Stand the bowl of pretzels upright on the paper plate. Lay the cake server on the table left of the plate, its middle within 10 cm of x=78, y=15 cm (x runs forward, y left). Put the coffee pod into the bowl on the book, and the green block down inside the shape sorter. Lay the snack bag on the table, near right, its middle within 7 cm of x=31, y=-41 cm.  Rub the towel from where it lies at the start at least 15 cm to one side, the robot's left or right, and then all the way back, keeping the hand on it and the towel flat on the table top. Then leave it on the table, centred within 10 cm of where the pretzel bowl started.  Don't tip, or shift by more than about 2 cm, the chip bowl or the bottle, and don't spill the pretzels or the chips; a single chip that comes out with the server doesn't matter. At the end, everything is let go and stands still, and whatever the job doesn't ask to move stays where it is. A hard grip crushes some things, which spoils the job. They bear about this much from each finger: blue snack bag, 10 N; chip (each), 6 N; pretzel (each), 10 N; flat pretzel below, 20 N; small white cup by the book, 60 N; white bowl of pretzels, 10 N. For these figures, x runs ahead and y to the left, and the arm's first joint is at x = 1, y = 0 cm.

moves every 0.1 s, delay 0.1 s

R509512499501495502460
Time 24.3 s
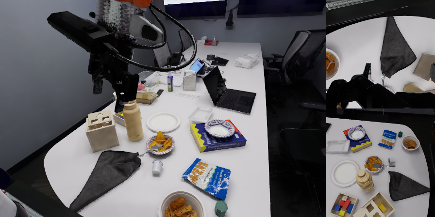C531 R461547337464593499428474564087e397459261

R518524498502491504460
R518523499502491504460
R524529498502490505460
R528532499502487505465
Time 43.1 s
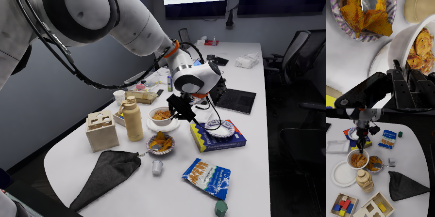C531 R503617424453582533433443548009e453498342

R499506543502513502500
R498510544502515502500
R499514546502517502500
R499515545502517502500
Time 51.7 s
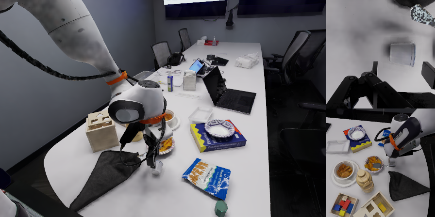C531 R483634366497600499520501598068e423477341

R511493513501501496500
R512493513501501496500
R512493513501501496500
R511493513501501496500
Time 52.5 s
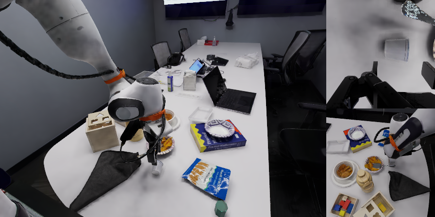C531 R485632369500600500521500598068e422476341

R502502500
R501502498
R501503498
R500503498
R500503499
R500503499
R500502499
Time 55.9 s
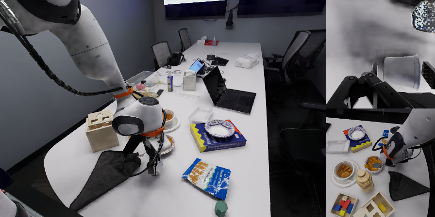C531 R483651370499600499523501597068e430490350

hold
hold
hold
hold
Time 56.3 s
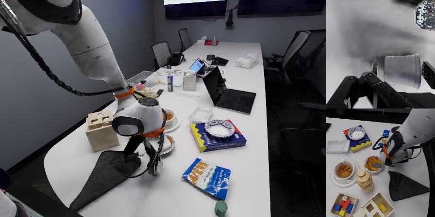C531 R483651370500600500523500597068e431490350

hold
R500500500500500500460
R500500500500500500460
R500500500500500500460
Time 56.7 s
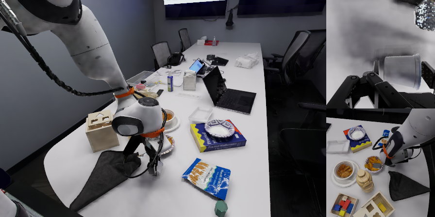C531 R483651370500600500523500597060e431490350

R500500500500500500460
R499501499499500500460
R499501499499500500460
R499501499499500500460
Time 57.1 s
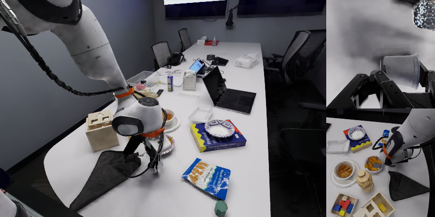C531 R484651370500600500523500597047e431490350

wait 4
R499485499
R499470499
R499447499500498499490
R497427500502495499490
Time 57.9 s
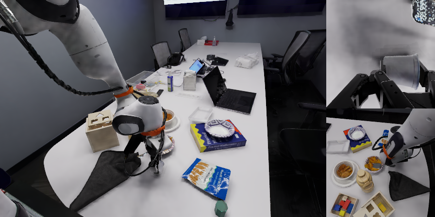C531 R485649370502600499521501598047e428488349

R503416507503491498490
R508414511504488499490
R516433515504488499490
R522454516504490500490
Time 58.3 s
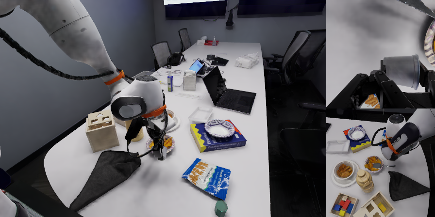C531 R491629374508600500510500600047e421478343

R528471517503491500490
R522483513502493500490
R528489516502492500490
R534494519501491500490
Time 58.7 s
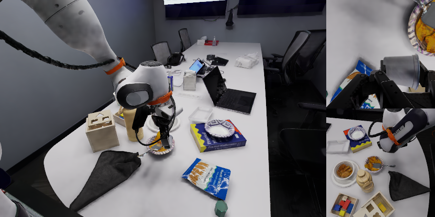C531 R498620379509600503502497600047e421474338

R542497523501490499490
R535499520501492500490
R537501521501492499490
R538501523501492499490
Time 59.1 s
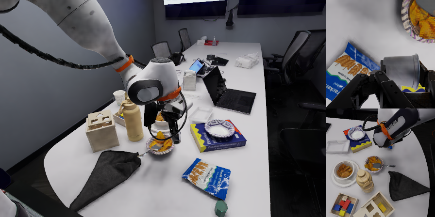C531 R507619384511599505495496600047e425477340

R542500526501491499490
R535499521501492500490
R537499522501492500490
R539499523501491499490
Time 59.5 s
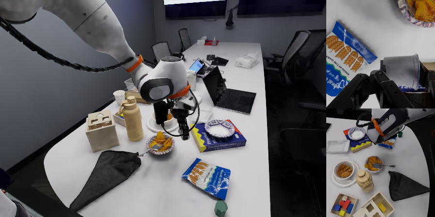C531 R518619389513599506488495599047e430482344

R543499527501490499490
R535499522501492499490
R537500522501492499490
R539500523501491499490
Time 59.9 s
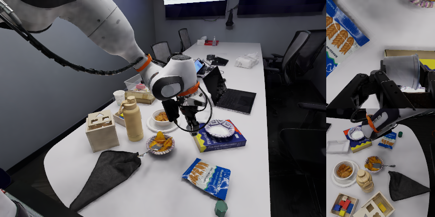C531 R528619395515599508481495598047e435488346

R543499527502490499490
R536499522502492500490
R538499522501492499490
R540499524501491499490
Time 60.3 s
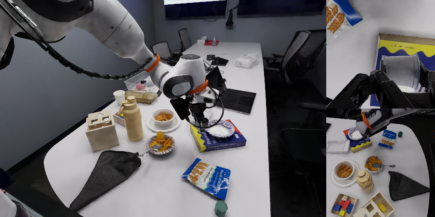C531 R538619401517598510474495597047e440494348

R544498528501490498490
R536499523501492499490
R539500523501492499490
R541500524502491499490
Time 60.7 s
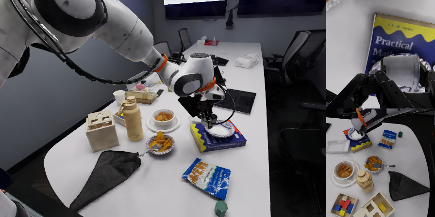C531 R548619407518598511468495595047e446501349

R546499527502490498490
R538499522502492499490
R537509520501492499490
R535519520501492499490
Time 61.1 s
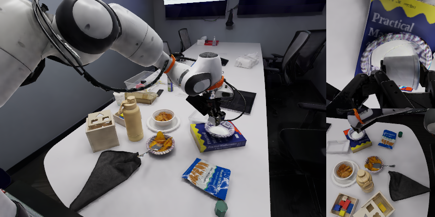C531 R558620413519597514461495592047e452510349

R534525521501492499490
R529521517501494499490
R522521513501496499490
R515519509502497499490
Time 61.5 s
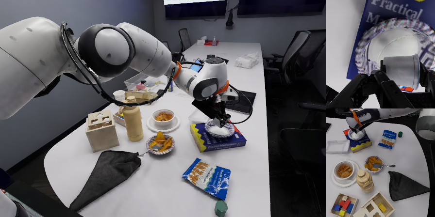C531 R565627417520597514457496590047e458522348

R510517507
R508513506
R508509505
R508506505
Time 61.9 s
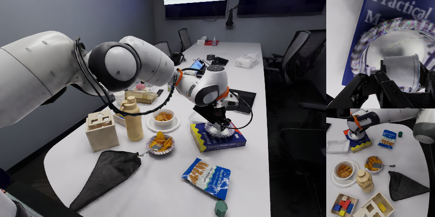C531 R566634418520597515455496589047e460529347

R508504504
R507504504
R507504503
R507504503
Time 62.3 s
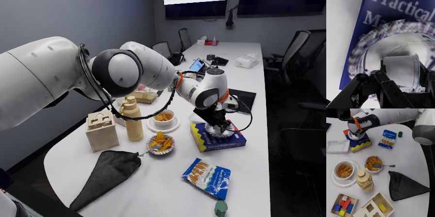C531 R566637418520597515454496589047e461533347

R507501503
R507498503
R506498502501500500515
R506498502501500500515
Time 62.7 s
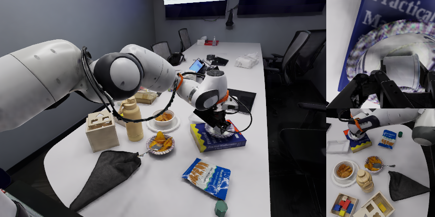C531 R566638419520597515454496589047e462534347

R505498501501500500515
R505497501501500500509
R504496500
R503496500
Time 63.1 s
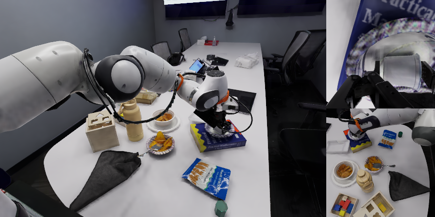C531 R567639419520597516454495589062e462535346

R501497500
hold
R498500501
R498500500
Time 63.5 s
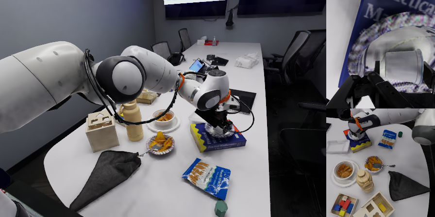C531 R568638419520597516454495588062e463535345

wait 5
R500485500
R500470500
R497453490
R492441479499499502500
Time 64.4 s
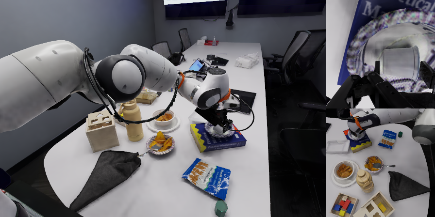C531 R569635420521596517454494589062e463533345

R485454462497497503500
R478472450496495504500
R473489443495494505500
R475499455496495504500
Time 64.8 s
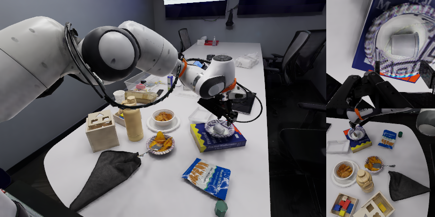C531 R569622411518597515453495588062e461519344

R476501457497494502500
R477501457498494501500
R477501452498493501500
R480499463499494501500
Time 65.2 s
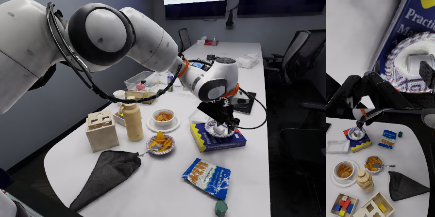C531 R565624400515598512450497587062e460511343

R480497462500494502500
R480497459500494502500
R480497453500494502500
R484496463501495501500
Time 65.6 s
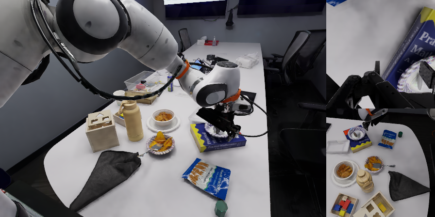C531 R561626389512599509447499585062e459505341

R483496462501495501500
R483497460501494501500
R481498455500494501500
R485497464501495500500
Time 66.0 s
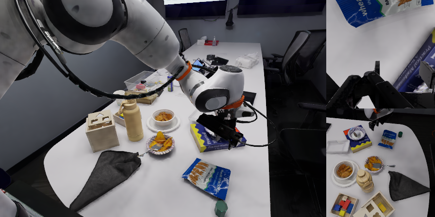C531 R558627378509599507444499583062e459500337

R484496463501495500500
R484496461501494500500
R482497454500494500500
R486496463501495500500
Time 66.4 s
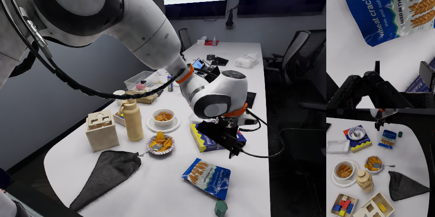C531 R555628367507600506441499580062e459496334

R485496462500495500500
R485496460500494500500
R484497455500494500500
R487496463500495500500
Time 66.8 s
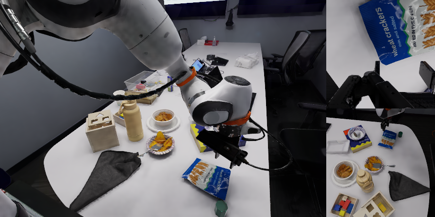C531 R551629356504600504438499578062e460492330

R487495461500495500500
R486495460500494500500
R484496454499493500500
R487496464500495499500
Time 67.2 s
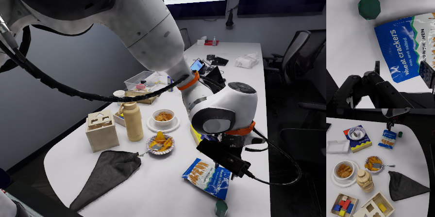C531 R548630345501600502435499576062e460490327

R487498462500495499500
R487500460499494499500
R486502456499493500500
R488512460499494499500
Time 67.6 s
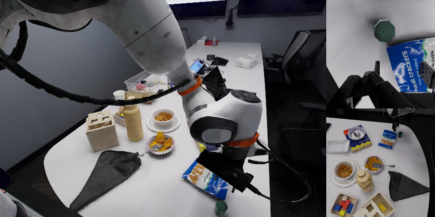C531 R545632334499600500432499573062e461488324

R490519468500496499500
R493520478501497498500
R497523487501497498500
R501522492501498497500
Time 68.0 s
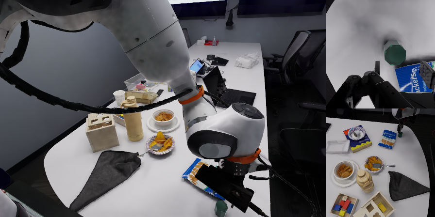C531 R542637326497600499430499571062e463488321

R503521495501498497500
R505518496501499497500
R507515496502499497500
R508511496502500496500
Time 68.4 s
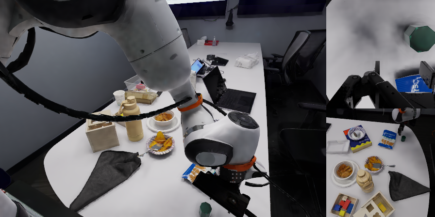C531 R540643325497600498429499570062e466491321

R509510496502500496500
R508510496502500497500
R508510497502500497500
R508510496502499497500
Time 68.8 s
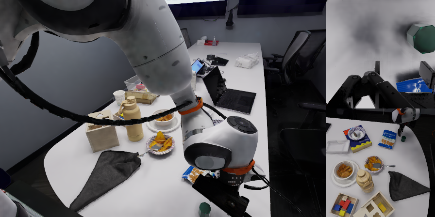C531 R540646325497600499429499570062e467493321

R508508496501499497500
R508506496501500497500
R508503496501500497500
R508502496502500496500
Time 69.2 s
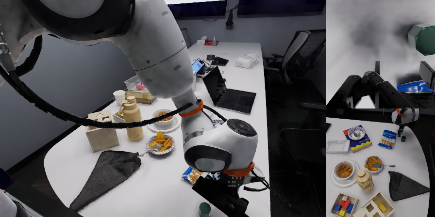C531 R540648325497600499429499570062e468495321

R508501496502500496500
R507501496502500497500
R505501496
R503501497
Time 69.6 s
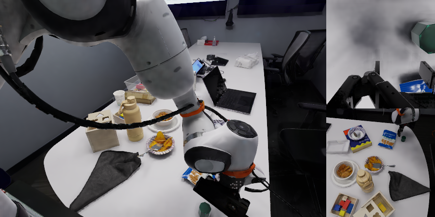C531 R541648325499600500429499570062e468495321

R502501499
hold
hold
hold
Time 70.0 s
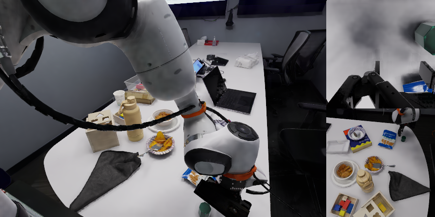C531 R542648324500600500429500570062e469495320

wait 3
R500486500
R500473500
R484465498499495500500
R467459496499490501500
R450470495499486502500
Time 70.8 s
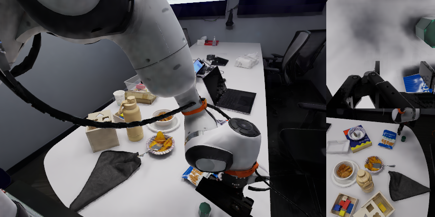C531 R543644325501600501427500569062e467493320

R445482494498486502500
R449491493498487501500
R462502494498491500500
R475507496499494500500
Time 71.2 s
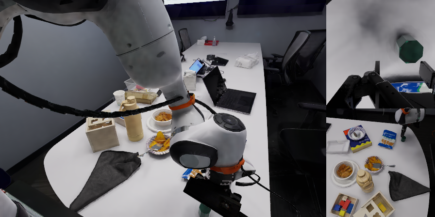C531 R532641324500600501420500560062e463486318

R485508497499497500500
R491508496
R495509496
R495507496
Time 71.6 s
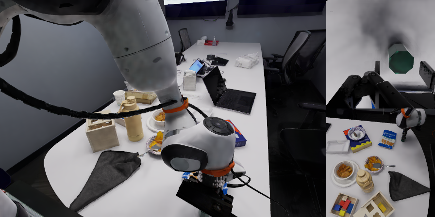C531 R528644324500600500418500557062e463486318

R496507497
R497508498
R498508498
R499508498
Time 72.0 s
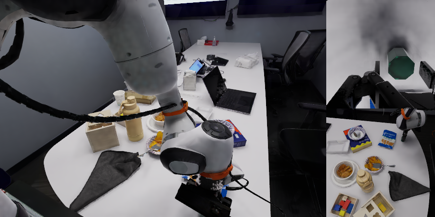C531 R527646323500600500418500557062e464488318

R500506499
R501503499
hold
hold
